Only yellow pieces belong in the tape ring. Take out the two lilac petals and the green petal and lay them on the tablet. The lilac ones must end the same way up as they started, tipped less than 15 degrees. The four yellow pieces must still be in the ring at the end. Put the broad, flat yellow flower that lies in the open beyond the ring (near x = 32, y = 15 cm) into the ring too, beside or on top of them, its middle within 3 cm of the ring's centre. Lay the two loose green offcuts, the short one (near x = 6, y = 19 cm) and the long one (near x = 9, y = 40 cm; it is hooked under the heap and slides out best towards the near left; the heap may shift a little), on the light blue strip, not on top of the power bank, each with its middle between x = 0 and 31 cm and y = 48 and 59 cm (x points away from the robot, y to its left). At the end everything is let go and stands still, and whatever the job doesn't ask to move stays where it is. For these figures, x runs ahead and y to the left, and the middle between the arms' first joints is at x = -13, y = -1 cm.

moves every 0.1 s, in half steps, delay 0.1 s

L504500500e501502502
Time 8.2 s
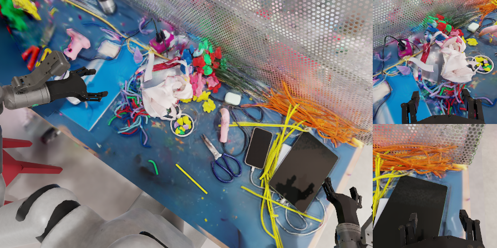C576 R616682252530555578593500463073e540677154 L432656321568559544552504415073e372647221

L516504500499504498500e500506509
L537508500497510495500e503512521
L555510499498514492500e504518532
L570512497498518492500e508524542
L584512494498522492500e511526551
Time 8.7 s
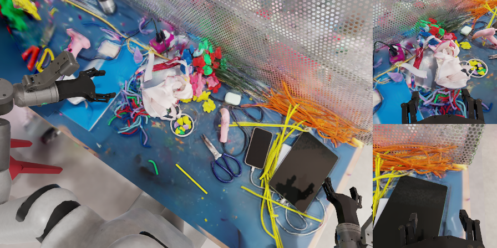C576 R616682252530555578593500463073e540677154 L440658321573557538546500411073e373649226

L597510489495526491500e512526562
L606510484495528491500e513524568
L610508479497532495500e516522573
L610508472499534498500e519518579
L609506466500536500500e521512582
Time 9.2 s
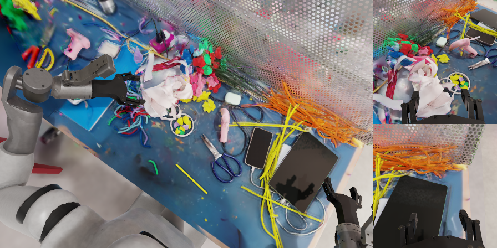C576 R616682252530555578593500463073e540677154 L467661316583554515521495402073e377655243

L605508459499536503500e521504582
L594510456501536506500e522498584
L583514453504534511500e523490581
L570518453503532514500e521484578
L558522456505530518500e521476573
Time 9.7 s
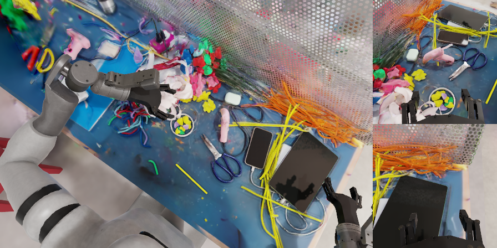C576 R616682252530555578593500463073e540677154 L490664305580559491491497400073e382654262

L543526462508528518500e518472568
L530528467509524520500e517466562
L518532476507522521500e513464555
L508534482508518523500e512462549
L499534489510514522500e508462542
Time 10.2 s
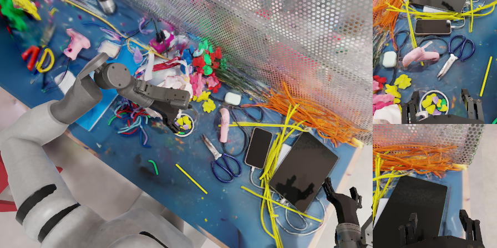C576 R616682252530555578593500463073e540677154 L496671297566572481473499404073e386647276

L492530493509512520500e504464532
L487528498508508518500e503468526
L485524502506506515500e502472520
L484520504505504513500e500476516
L488514507503502510500e500482512
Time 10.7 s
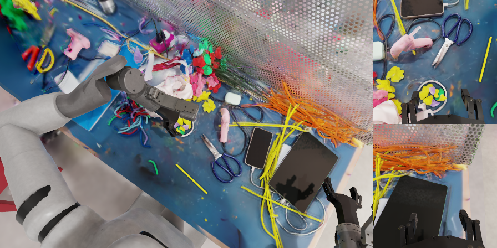C576 R616682252530555578593500463073e540677154 L494678296553583480465500406073e387640283

L493508504501502506500e501488506
L497504502e499494503
hold
hold
hold
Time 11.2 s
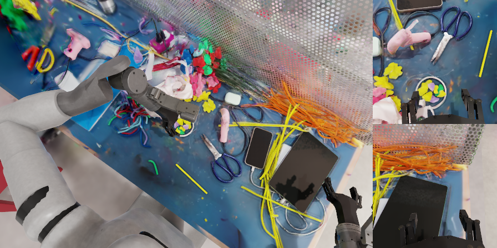C576 R616682252530555578593500463073e540677154 L492680296549585480464500407073e388637286

hold
L498520508511506515460
L498538513521514529460
L504542507521518534470
L507542505520520535489e565462562
L506544506518520536500e572438565
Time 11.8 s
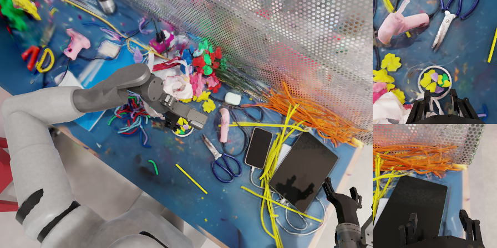C576 R616682252530555578593500463073e540677154 L491689298527596489453503412033e398634293

L502544515520520539500
L495554519517518534500
L492564518514516529500
L483562514507510517500
L479552512501504506500
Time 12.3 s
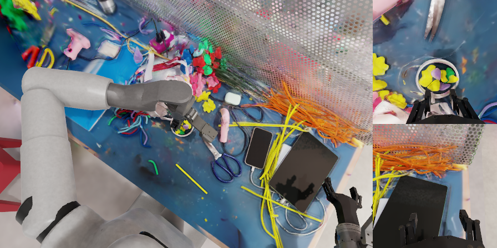C576 R616682252530555578593500463073e540677154 L490702303502600500442501419033e411625303

L474530515e485486497
L473514513e484472500
L487498517
L494500506
hold
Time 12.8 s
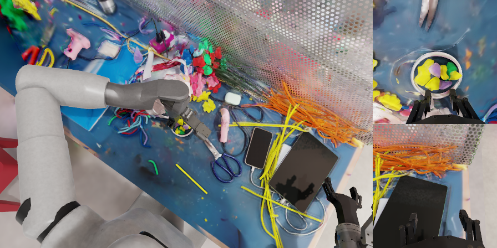C576 R616682252530555578593500463073e540677154 L485707306500600500441500419033e410623303

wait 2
L504496495504528502500
L511494491506554506500
L516490488508566509500
L516490488508566509500e538456515
L516490488506566510500e541452516
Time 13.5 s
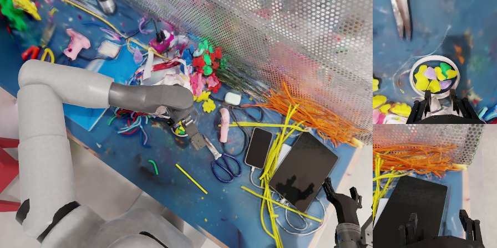C576 R616682252530555578593500463073e540677154 L487706305496600505416499445033e414620305

L515486494507566512500
L514490492505566513500
L515492489505566513500
L511496491504566516500e548456507
L509498492503566517500e551450505
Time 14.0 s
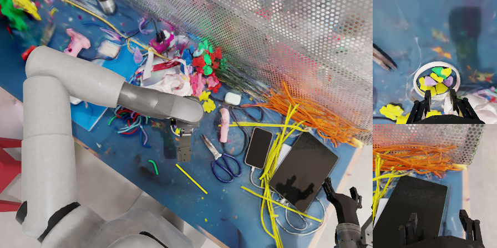C576 R616682252530555578593500463073e540677154 L491704302490599513401489508033e424611307

L507500501504564519500
L507502501504564519500
L508504498502564520500
L506504499500562521500e554456494
L506504499500560521500e561450490
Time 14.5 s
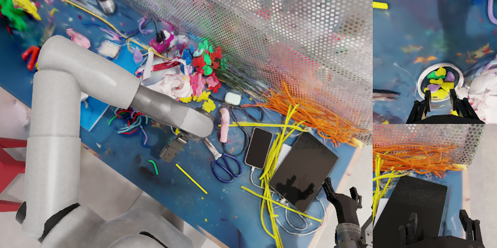C576 R616682252530555578593500463073e540677154 L493705301484596522425474560033e434604308

L505500504501560522500
L504500502501536513500
L505498502502510503500
L503498501
hold
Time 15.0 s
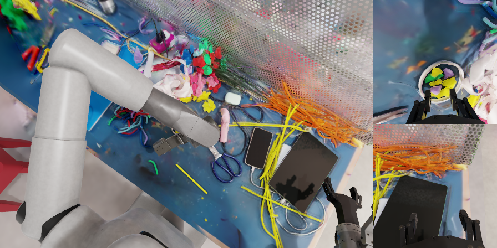C576 R616682252530555578593500463073e540677154 L493705301481595527446467577033e442598307

hold
hold
L500500500500498500500
L498500501500494500500
L498506501e518476492
L501512502e525472491
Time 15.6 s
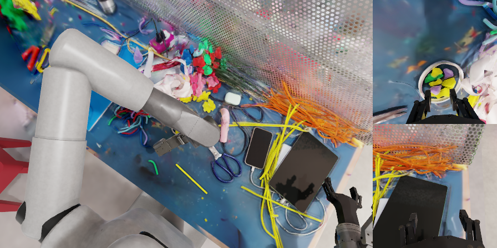C576 R616682252530555578593500463073e540677154 L493706301481595526444468576033e443598306

L500510504
L501510502
L502512499
L501514497
L501512497e514494497
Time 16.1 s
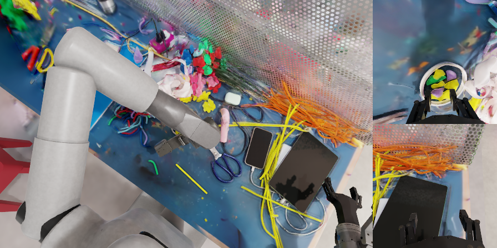C576 R616682252530555578593500463073e540677154 L493708301481594527444467576033e446595305

L499512498e511494496
L499506503
hold
hold
hold
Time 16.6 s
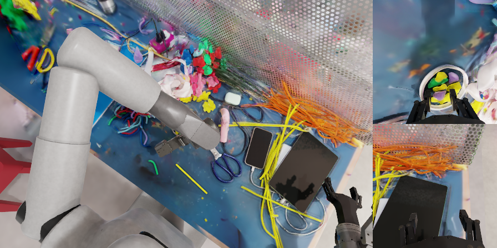C576 R616682252530555578593500463073e540677154 L493710301480594527444467576033e448595305

L499502498500500500481
L496500498500500500481
L496496498498500501487
L496492498498500501492
L500482500500500500492
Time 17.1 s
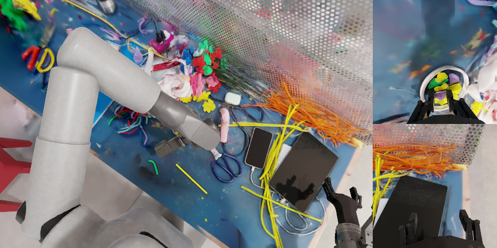C576 R616682252530555578593500463073e540677154 L493709301480594526444467576022e448594305

L502474499500500500492
L503466498
L506460499
L504474500
L503488501e500484496
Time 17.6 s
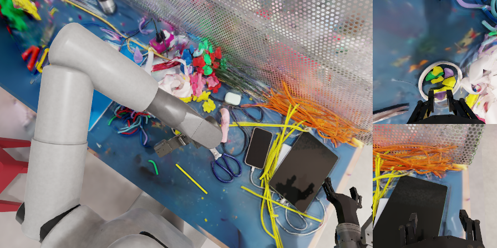C576 R616682252530555578593500463073e540677154 L494703300480594526444467576022e446591304

Le502488496
hold
hold
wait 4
L528484480495494491490
L552466459491486484490
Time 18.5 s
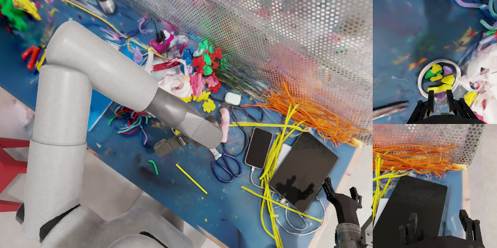C576 R616682252530555578593500463073e540677154 L495701299481595524442469575022e447589304

L584466450483476475490
L600476450478466469490e514496497
L608480450473458469490e517506497
L606478451475458473490
L604480448473452476490
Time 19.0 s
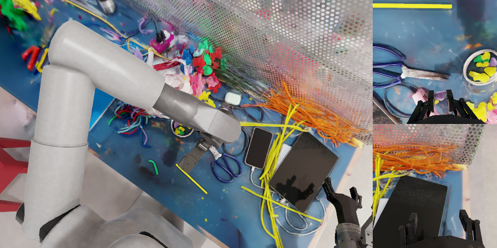C576 R616682252530555578593500463073e540677154 L518694285501600502417500556022e450590303

L601482443470448480490
L600482445470446483490
L599480444469446486490
L596482446469444490490
L591486446469442494490
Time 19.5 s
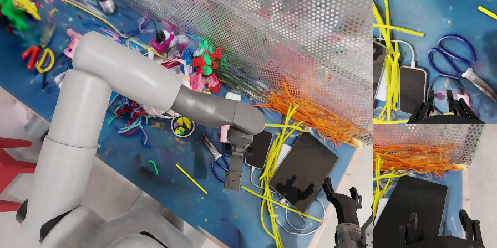C576 R616682252530555578593500463072e540677154 L543689270520596480402521506022e457598303

L580494455471436502490e540562493
L571500460473434509490e541566491
L559508462473432513490
L551510469476432518490
L543514475480430521490
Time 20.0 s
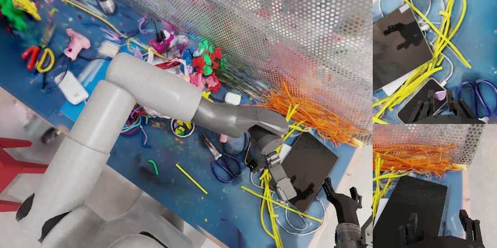C576 R616682252530555578593500463072e540677154 L559689260526593473417507445021e467611300

L543516478482430522490
L539518476481432523490
L541516475480430521490
L540516473480430521490
L539518484483424523490
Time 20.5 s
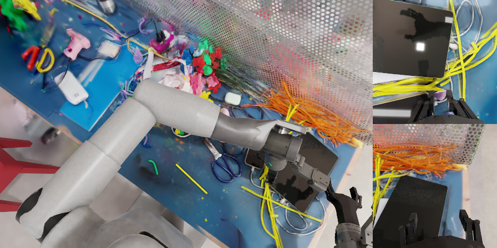C576 R616682252530555578593500463072e540677154 L568692255525593472458485411021e477623293

L542530485485418527490e549504456
L544542480483412530490e555508448
L535558480487432526490e549516449
L523568487493452520490e538526453
L510546497499482510490
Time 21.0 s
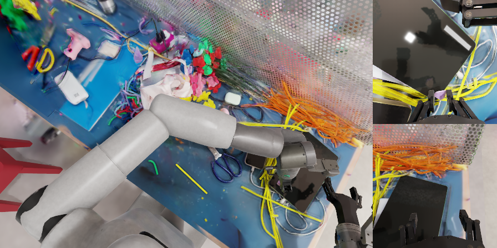C576 R616682252530555578593500463072e540677154 L577701250524594475512472405021e485624285

L503516501
hold
hold
hold
L498502501500500500514
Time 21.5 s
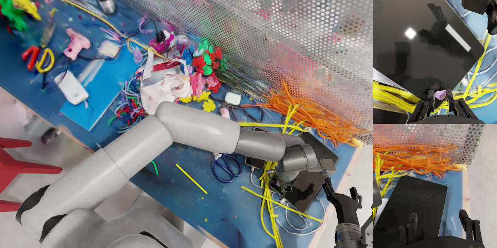C576 R616682252530555578593500463072e540677154 L578703250524594475513472405021e487626282

L498500501500500500508
L500498500500500500505
L500496500
L486468512502502499500
L475442521502508496500
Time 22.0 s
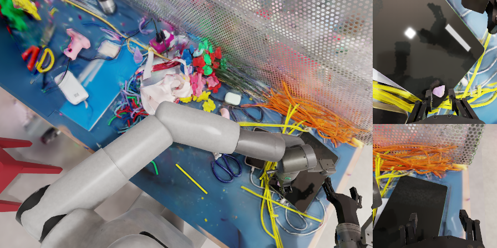C576 R616682252530555578593500463072e540677154 L577702249523594475513472405029e486625284

L443438533508534486500
L411450534516556479500
L385462536517564481500e391472580
L375468532515566482500e386446571
L362486548516558496500
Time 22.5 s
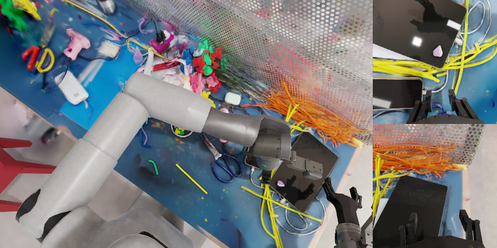C576 R616682252530555578593500463072e540677154 L556690258526593475467484407029e467617299

L352502556515550505500e401412540
L355514561511538515500
L362520565509530520500
L371526573508528523500
L378526581506528527500
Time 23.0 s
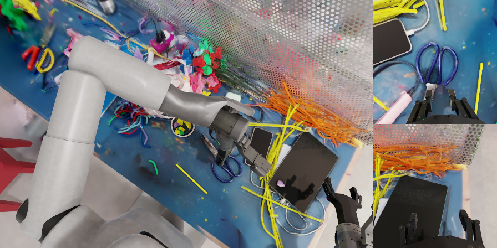C576 R616682252530555578593500463072e540677154 L521694273505597476438485423029e449601306

L400528598504528532500
L417528614504526535500
L448544587505516525500
L469560554503506514500
L483542519500502504500
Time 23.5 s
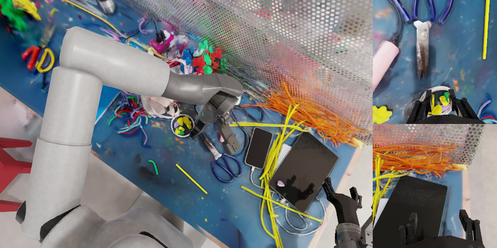C576 R616682252530555578593500463072e540677154 L503702292480596480429472435029e450593304

L491516505
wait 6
L503498501
L504498502
L504508502
L503516501
